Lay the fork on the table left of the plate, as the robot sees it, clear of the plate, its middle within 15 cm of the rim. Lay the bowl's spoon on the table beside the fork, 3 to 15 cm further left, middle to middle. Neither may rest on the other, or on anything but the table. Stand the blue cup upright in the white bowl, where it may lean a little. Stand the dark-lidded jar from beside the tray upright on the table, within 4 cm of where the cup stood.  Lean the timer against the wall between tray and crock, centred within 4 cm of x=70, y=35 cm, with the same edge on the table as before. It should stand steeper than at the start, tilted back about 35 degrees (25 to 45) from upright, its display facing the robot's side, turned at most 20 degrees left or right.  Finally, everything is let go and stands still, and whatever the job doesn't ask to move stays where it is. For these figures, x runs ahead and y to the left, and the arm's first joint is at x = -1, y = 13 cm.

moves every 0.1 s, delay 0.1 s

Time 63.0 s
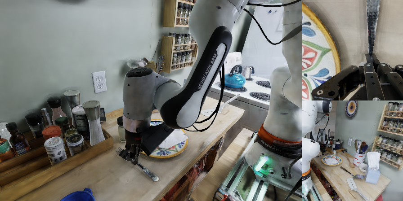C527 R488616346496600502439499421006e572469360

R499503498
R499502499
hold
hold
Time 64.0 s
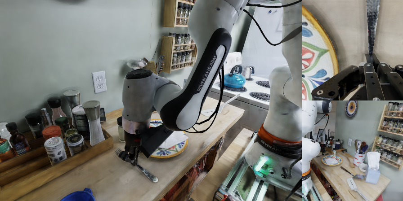C527 R488617346495600503439499421008e571470359

R501499500500500500517
R501499500500500500507
R501490501
R502481501
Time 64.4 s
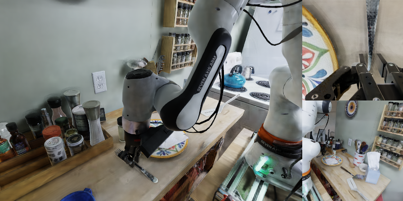C527 R488617346495600503439499421025e572469359

R506464507
R511449512501500499500
R522447527503498497500
R533450539504497497500
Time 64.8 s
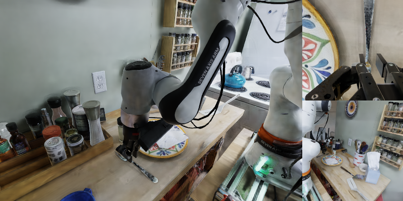C527 R486610347494600504439499421025e576467359

R546463554506496496500
R555474565507495496500
R559481572508495496500
R560483576509495496500
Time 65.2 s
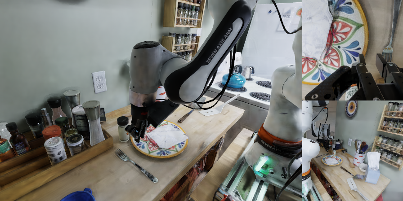C527 R495599365496599510441506420025e589461359

R560483577510494497500
R559483575510494497500
R558482574510494498500
R556483573509494498500
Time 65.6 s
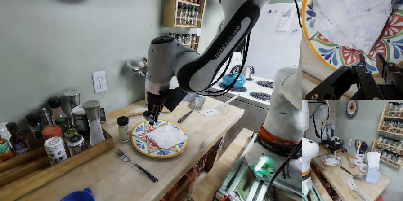C527 R507596386498598519443514419025e599458359

R555483572509494499500
R554484572509493499500
R553484571509493499500
R552485571509494499500
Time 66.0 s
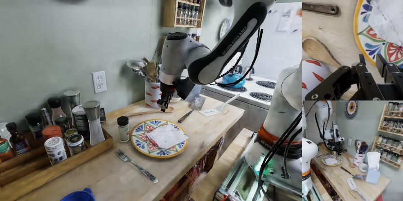C527 R521592409499596528447523419025e607456359

R549487571509494500500
R547489572508494500500
R544493573507495500500
R541496575506495499500
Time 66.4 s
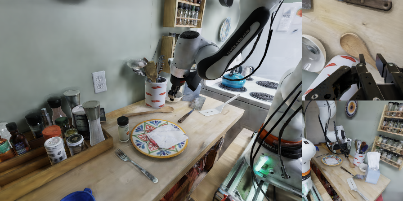C527 R534588433498593537450531419025e612456360

R534501577505495499500
R527507581504496499500
R517512579502496499500
R511517575501497498500
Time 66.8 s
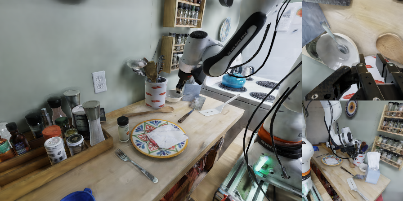C527 R545586454497591542451535420025e611456365

R505517558500497498500
R501516544500497499500
R498511526
R498507515
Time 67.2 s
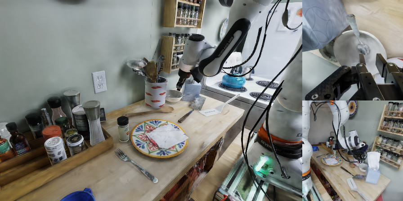C527 R548590471497590543452537420025e605459375

R498503508
R499501505
R500500504
R501500504
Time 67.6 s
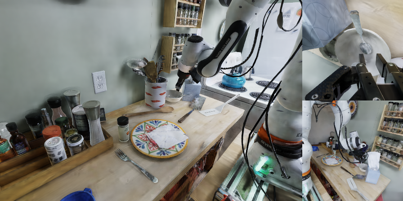C527 R547591473497590543453537420025e603460377

R501501503
R501501503
hold
hold
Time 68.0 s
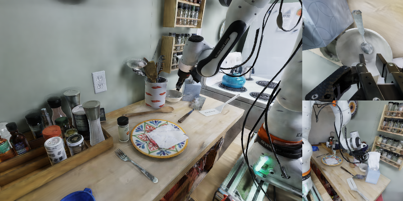C527 R548591474496590543454537419025e603460378

hold
hold
hold
hold
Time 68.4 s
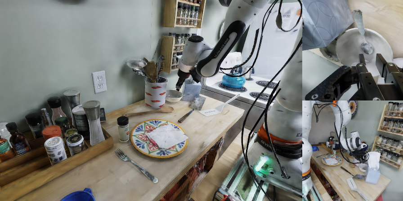C527 R548591474496590543454536419025e603460378

hold
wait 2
R501507502498502499500
R502514504497504499500
R504524508495506498500
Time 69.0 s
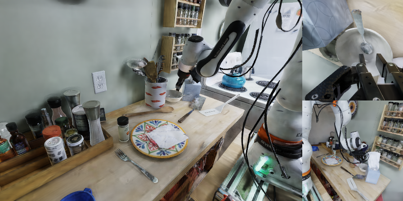C527 R548592474496591542452535419025e602461379

R505532512494508497500
R505536514493509496500
R505537515493509496500
R504531513494508496500
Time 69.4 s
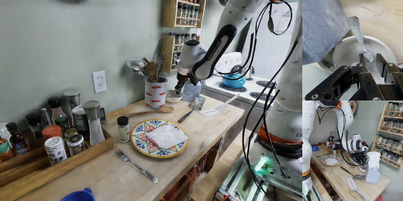C527 R549600476500593537447531421025e598464384

R503525511496506496500
R503519509497505496500
R503515507497504497500
R503509505498503498500
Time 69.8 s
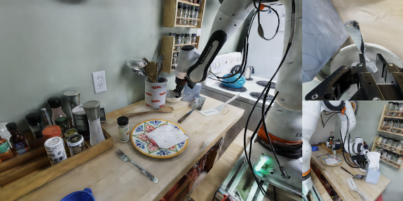C527 R550607479504594533443529423025e594468390

R503505503498502498500
R503501502
R503499500
R503499500
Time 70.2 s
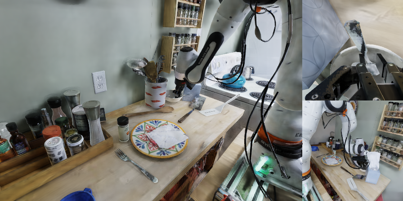C527 R550609480504595531441528424025e593469392

R503499499
R502499499
hold
hold
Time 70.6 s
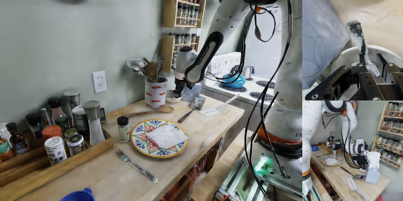C527 R550609480506595531441528424025e593469392

hold
hold
hold
R500499499500500500475
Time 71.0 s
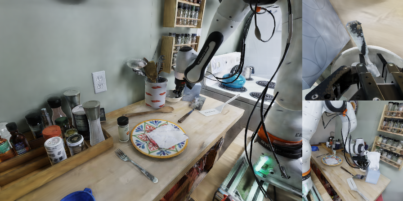C527 R550609480506595530441528424025e593469392

R500499498500500500475
R499498497500500500480
R499498495500500500489
R499498495500500500495
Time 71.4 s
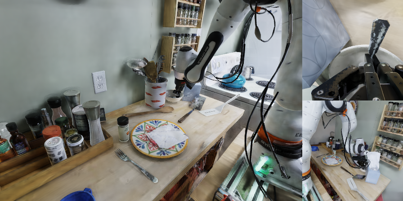C527 R550609480506595531442528424006e593469392

R499498496500500500495
R500492493502499500495
R500487490503498501495
R500471479506494503495
R502456469508490505495
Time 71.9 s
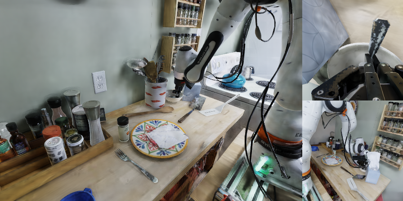C527 R549608479506595531443529423005e593468390

R501451451509490506495
R500452436508492507495
R497464416505495506495
R494475403503498505495
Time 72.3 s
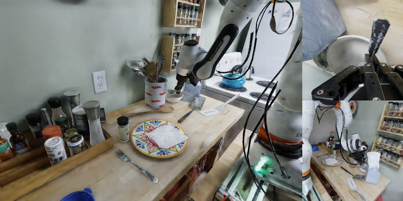C527 R547595467499592539450534420005e602461378

R492483396501500504495
R492487394501501503495
R489488397501501503495
R487489400501501504495
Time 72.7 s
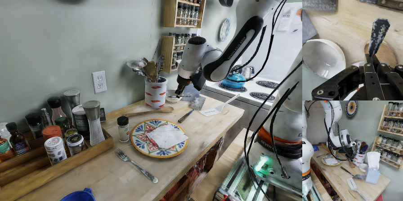C527 R542593442497592539451532419005e610456365

R481492405501501505495
R476495408500501506495
R469499412500501508495
R464502415499501509495
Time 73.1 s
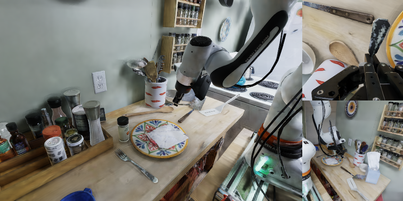C527 R532591411492592539451531418005e616455353

R459505419499501510495
R454508422498501510495
R449510425497500510495
R442513428497499511495
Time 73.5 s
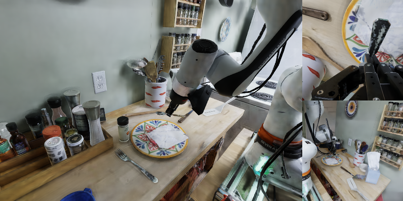C527 R522591390484591539450527418005e615456350

R437516429497498511495
R434519428496498511495
R433520427495498511495
R432521427495499510495
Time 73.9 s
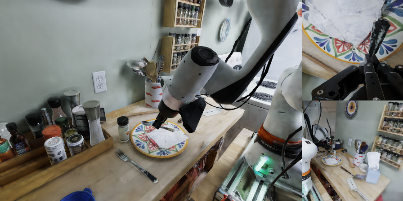C527 R504594367472588537450520416005e603457352

R432522427495498510495
R432524426495498510495
R438533434496498509495
R445543442496499508495
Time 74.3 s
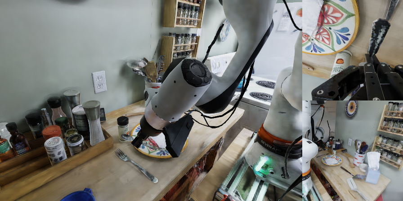C527 R488596349463586535451514414005e589461356

R457552457496500505495
R467558469496500503495
R477551481497500502495
R483542489497500501495
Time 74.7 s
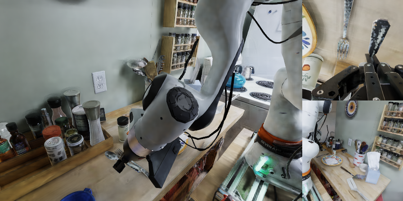C527 R477607337459585534451511413005e573469360

R489527493
R492516494
R494508495
R496505495
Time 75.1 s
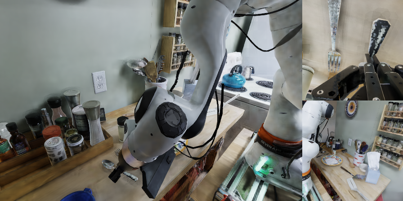C527 R474615336460586532451510413005e565475362

R497505496
R498506496
R499506496
R499505497
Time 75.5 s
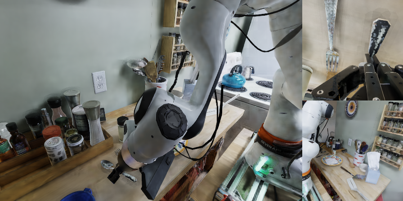C527 R474615336459585532451509413005e565475361

R499503498
hold
hold
hold
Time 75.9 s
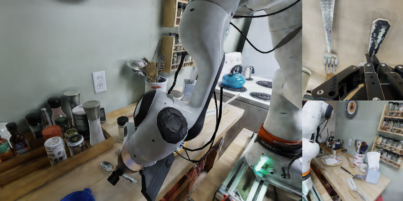C527 R474616335458585532451509413005e564476361

hold
hold
hold
hold
